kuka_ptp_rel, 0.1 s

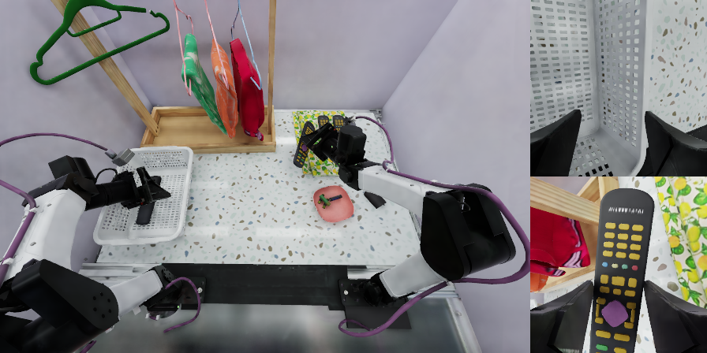R joints 15 103 57 23 -4 50, 478 -129 141, 87 32 -39, -8 -68 -73, 51. L joints 35 77 55 -50 40 17, 259 362 138, 56 -39 -73, 4 -87 50, 69. Camera 29 26 703, 47 0 -88, 1 -100 0

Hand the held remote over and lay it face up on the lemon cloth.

R: PTP_REL {A1 -0.36, A2 2.02, A3 3.22, A4 -2.04, A5 0.16, A6 -2.36}
R: GRIP(10.6)
L: PTP_REL {A1 0.49, A2 0.68, A3 -0.22, A4 1.51, A5 -1.71, A6 1.10}
L: GRIP(68.0)
